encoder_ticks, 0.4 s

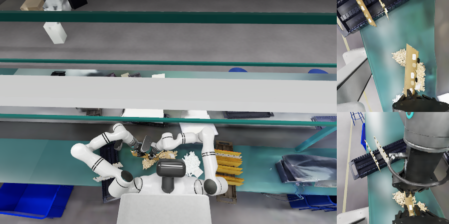R joints 103 89 -127 -92 -88 -75 201, 227 134 250, 7 39 -92, 99 -17 0, 22. L joints -55 -36 122 110 56 77 -311, 234 176 250, -6 -31 -95, 99 -17 0, 6. Camera -167 -16 1355, 56 3 -82, 4 -100 -1
3224,3059,600,1001,1047,1193,4337,22,1426,1637,3431,3303,2685,2923,-1489,6

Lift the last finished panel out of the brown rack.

3194,2976,646,927,1101,1156,4344,22,1479,1663,3412,3275,2670,2947,-1391,0
